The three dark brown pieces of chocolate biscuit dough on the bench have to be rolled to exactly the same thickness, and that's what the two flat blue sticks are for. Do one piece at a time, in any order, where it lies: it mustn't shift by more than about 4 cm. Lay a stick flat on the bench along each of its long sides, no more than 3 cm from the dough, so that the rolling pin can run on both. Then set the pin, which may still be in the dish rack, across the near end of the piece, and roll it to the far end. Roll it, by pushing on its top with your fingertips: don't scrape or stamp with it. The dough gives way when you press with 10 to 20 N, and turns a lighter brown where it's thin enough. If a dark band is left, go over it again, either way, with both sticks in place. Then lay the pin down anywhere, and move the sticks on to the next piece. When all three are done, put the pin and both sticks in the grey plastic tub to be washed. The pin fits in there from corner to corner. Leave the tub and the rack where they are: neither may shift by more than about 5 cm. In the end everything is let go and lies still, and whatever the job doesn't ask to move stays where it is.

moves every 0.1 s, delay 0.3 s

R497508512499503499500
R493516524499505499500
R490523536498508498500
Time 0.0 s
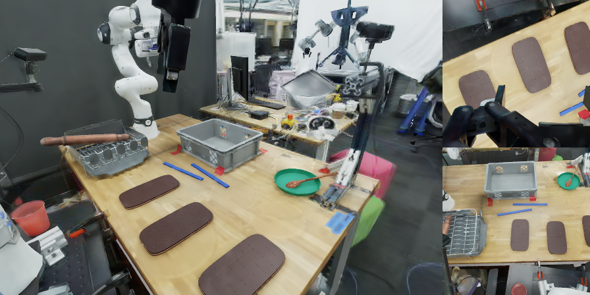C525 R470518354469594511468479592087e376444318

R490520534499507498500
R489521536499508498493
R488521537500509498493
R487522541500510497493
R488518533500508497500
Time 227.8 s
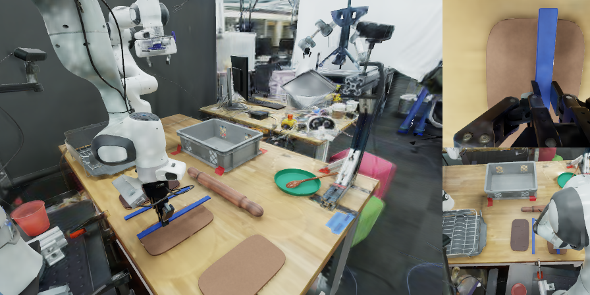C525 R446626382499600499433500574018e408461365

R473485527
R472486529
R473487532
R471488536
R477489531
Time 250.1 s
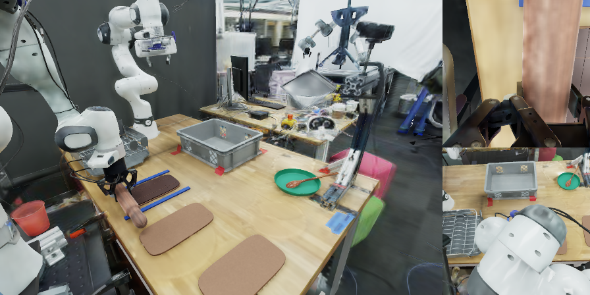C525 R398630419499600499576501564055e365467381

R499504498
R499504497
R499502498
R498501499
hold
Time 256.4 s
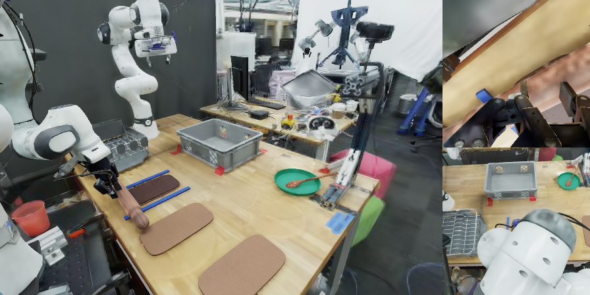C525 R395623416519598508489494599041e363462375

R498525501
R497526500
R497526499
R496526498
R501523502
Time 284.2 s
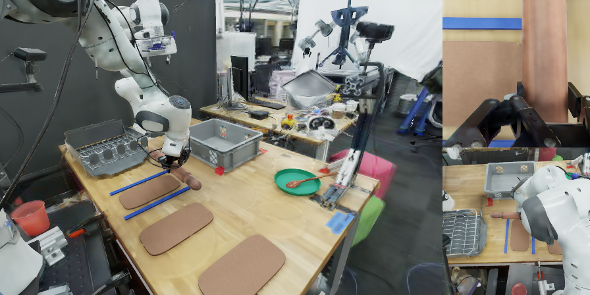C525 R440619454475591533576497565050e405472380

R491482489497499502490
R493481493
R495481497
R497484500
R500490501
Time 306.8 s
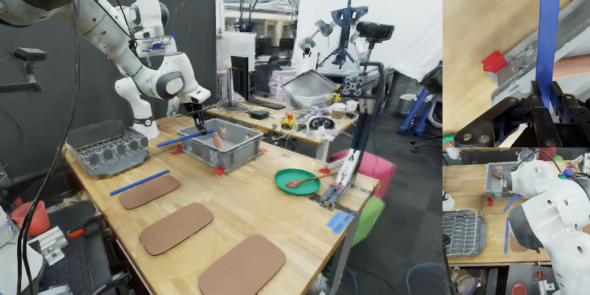C525 R476589480523594525493476597018e397473385

R526491540506519497490
R527492542506519497490
R526492540506518497490
R527494541506519496490
R527495542506519496490
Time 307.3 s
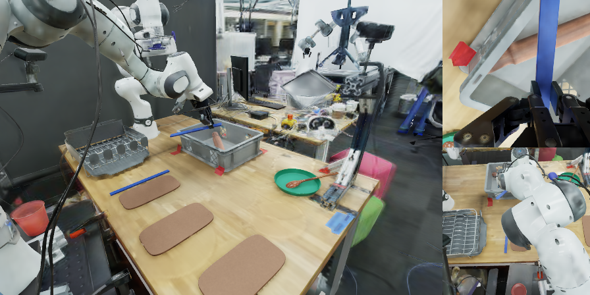C525 R484587494531591528512467593018e397484392

R526496541506519496490
R522508536505516496490
R519521530504513496490
R516524522503510497490
R513530513501507498490
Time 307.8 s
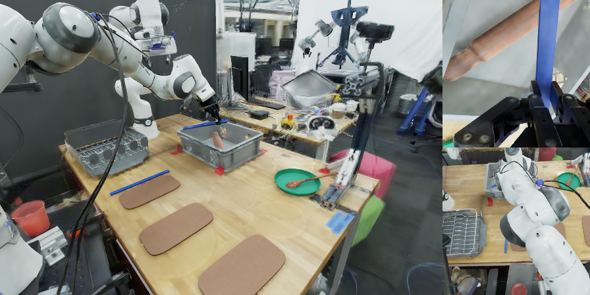C525 R492588506539588529528459587018e399498399

R511532507501505498490
R509525504500504498490
R508526503501504498490
R507528505501503498490
R507522505502503498490
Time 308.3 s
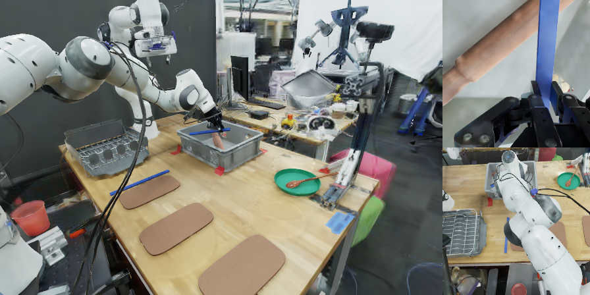C525 R494604512542587527534457584018e402516402

R507520505502503498490
R507517505502503498490
R507511506502503498490
R507505506502503498490
R507497506502503498490
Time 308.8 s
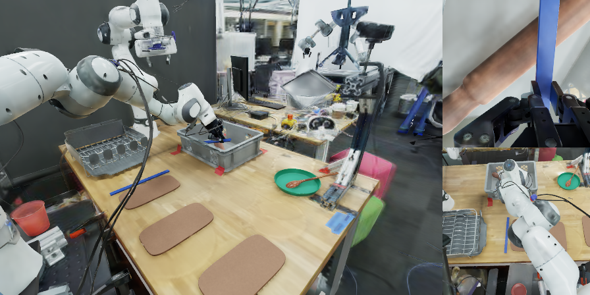C525 R495617512542587527534458584018e405526402

R507492505502502498490
R506490504501502499514
R505490502501503499512
R505490502501503499512
R505491501501503499500
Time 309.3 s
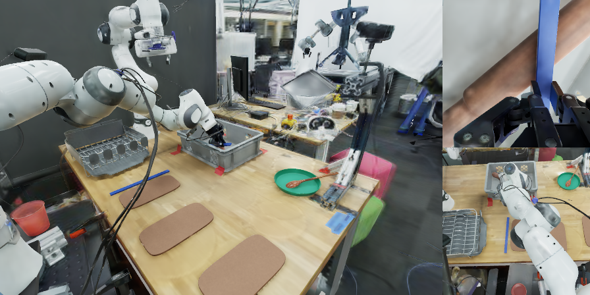C525 R495621513543586528534457583018e406531401

R504492500
R504493499
R503495499
R501497499
hold
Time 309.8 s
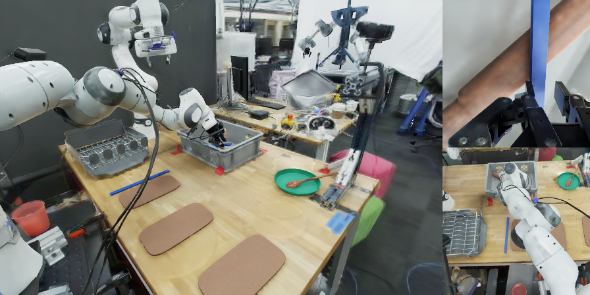C525 R496619513543585528536455582030e407531401

hold
hold
R496487497
R495473496
R489453491498499500500
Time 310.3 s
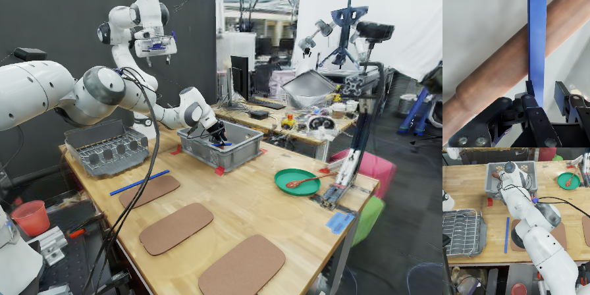C525 R496618513544585528536455582030e406530401

R483436486
R471445477495493502500
R459460468492487504500e469410495
R454480464491485505500e474420491
R448497462491482506500
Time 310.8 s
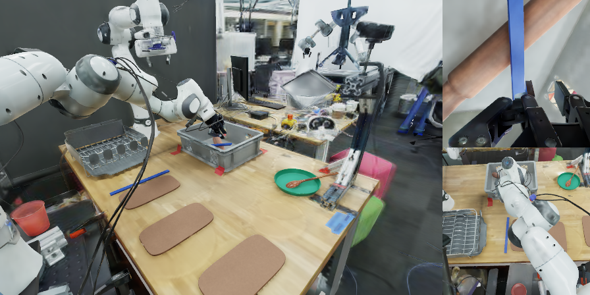C525 R496606515546584528535454581030e403522402

R444506463491480506500
R448508467492480505500
R447508468491479505500
R446506469491478504500
R449504472492480504500
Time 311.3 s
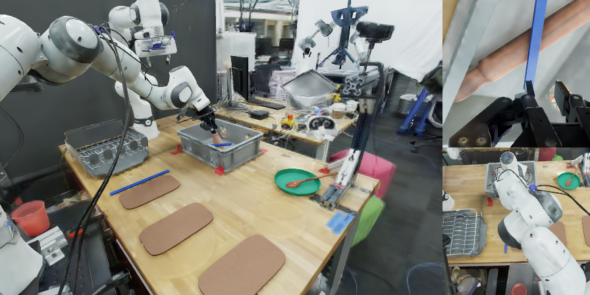C525 R483600505536589526522464591030e396500400

R448503472493479504500
R446504471493478504500
R449503473494479504500
R448503473493478504500
R447503472493478504500
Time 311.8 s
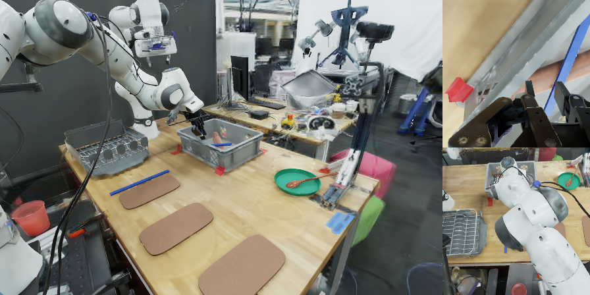C525 R470603497527593523506475597030e394490397

R451502474494479504500
R449503473493478505500
R447504472493477505500
R450503473493478505500
R449503472493478505500
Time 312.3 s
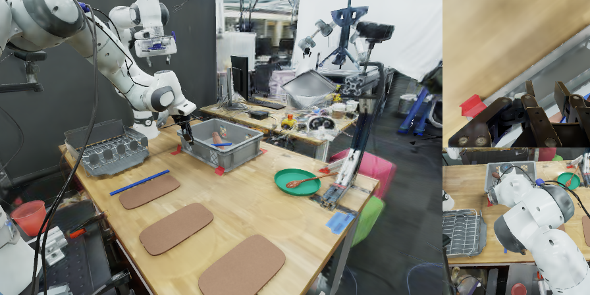C525 R455607489518597518485485598030e392483393

R448503471493478505500
R451502473493479505500
R449503472493478505500
R448504471493477506500
R451503473493478505500
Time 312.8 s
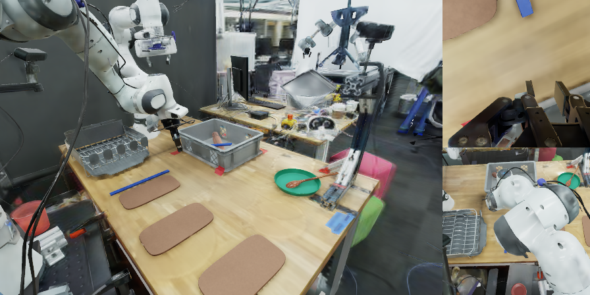C525 R442611481511599512467492594030e391479391

R454503475494479505500
R459502477495481504500
R463501480496483504500
R467500482497485504500
R471499485498487503500
